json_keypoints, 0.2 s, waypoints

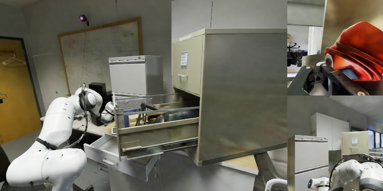R 714 77 70, 21 -81 -55, 97 23 3, 79. Camera -175 -544 633, 81 53 -24, 53 -84 -5
{"arm": {"points": [688.9, 173.6, 136.1, 665.4, 65.5, 68.2, 761.9, 87.9, 71.4]}}

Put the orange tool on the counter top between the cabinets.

{"arm": {"points": [711.7, 146.1, 144.9, 715.9, 35.3, 90.4, 772.1, 52.0, 92.5]}}
